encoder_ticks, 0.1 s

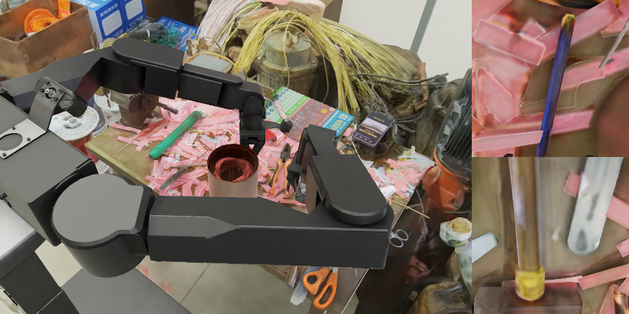R joints -95 56 112 -97 81 24 -70, 441 -326 144, -1 0 -100, -26 97 1, 58. L joints 80 6 -101 49 103 1 -75, 495 -118 94, -19 -15 -97, -77 -60 24, 29. Camera -156 -570 930, 54 42 -73, 61 -79 0
970,2682,3327,946,2966,2322,1255,58,2956,2116,901,2607,3219,2056,1193,29

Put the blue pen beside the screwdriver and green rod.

970,2682,3327,946,2966,2322,1255,58,2953,2133,899,2579,3219,2034,1187,29
